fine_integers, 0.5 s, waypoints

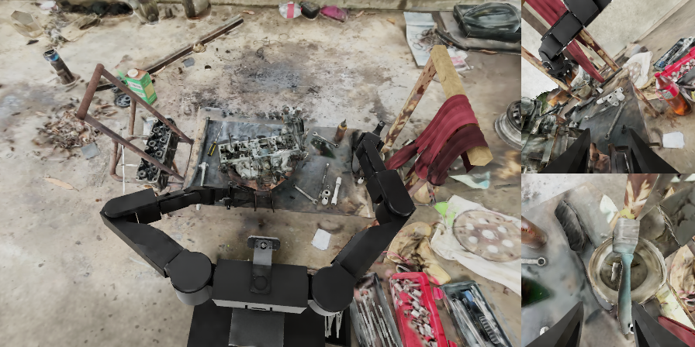R 658 -433 177, 48 -27 -84, -50 -87 -1, 41. L 357 71 181, 8 -99 -8, -74 0 -67, 33. Camera -180 -4 1205, 54 4 -84, 9 -100 1
65824,-43338,17725,27826,-7499,8352,4147,35700,7095,18144,8768,-17998,17206,3270

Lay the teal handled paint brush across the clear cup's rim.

64662,-41276,19506,28358,-6279,8211,4202,35710,7081,18138,8771,-17995,17204,3360
